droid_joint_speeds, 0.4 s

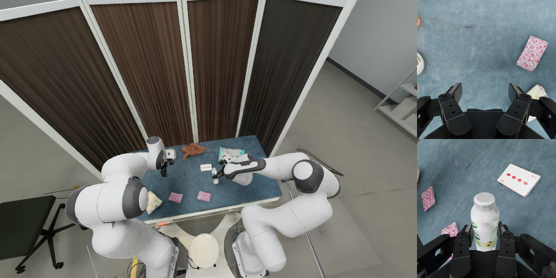R joints -75 41 73 -156 -1 172 -92, 424 -94 94, 11 62 -78, 66 -63 -40, 34. L joints -34 -5 34 -146 5 142 36, 447 254 164, 0 1 -100, -100 -10 0, 70. Camera -124 -23 1151, 65 -3 -76, -6 -100 -1

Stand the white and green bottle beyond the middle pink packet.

[0.14, 0.55, -0.17, 0.15, -0.47, 0.01, -0.69, 0.76, 0.00, 0.00, 0.00, 0.00, 0.00, 0.00, 0.00, 0.17]
